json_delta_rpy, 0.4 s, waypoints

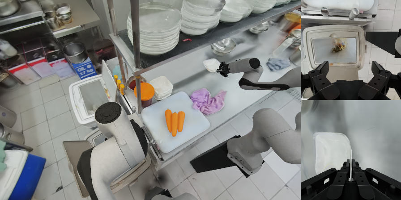R 537 -638 71, 58 -12 -81, -79 15 -59, 3. L 332 309 296, -1 0 -100, -100 -2 1, 85. Camera 149 305 946, 43 -28 -86, -52 -85 2

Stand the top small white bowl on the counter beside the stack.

{"right": {"position": {"x": 11.0, "y": 2.6, "z": -22.0}, "rotation": {"roll": 0.9, "pitch": -0.6, "yaw": 1.1}, "grip": 0.00}}
